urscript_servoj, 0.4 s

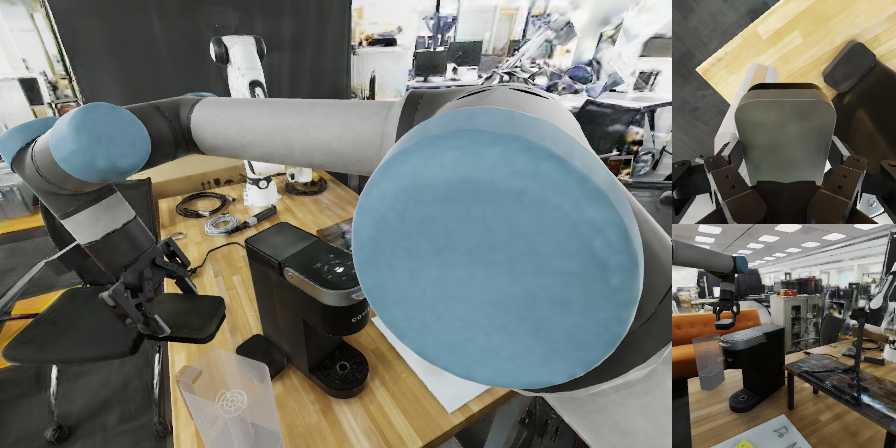R joints -157 -42 43 -71 -97 -19, 616 377 322, -27 -25 -93, 69 -72 0, 74. Camera 156 415 682, 68 -54 -49, -63 -77 -3
servoj([-2.7344, -0.7385, 0.7587, -1.2383, -1.6984, -0.3318])
rq_move(34)

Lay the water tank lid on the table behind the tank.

servoj([-2.7426, -0.6079, 0.5489, -1.1585, -1.7392, -0.4413])
rq_move(155)
